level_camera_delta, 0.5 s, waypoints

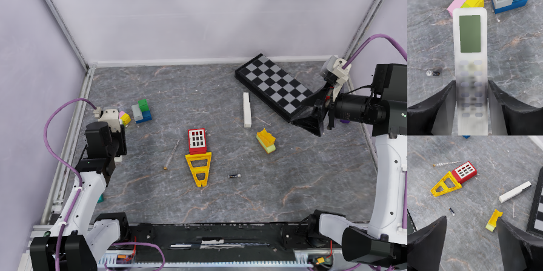R 220 585 400, -80 36 47, 51 2 86, 62. L -322 833 456, -12 59 80, 99 11 8, 36. Camera 955, -3 87 49, 100 3 0

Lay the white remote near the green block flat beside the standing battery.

R501501507501499501501 L469560487476482485474
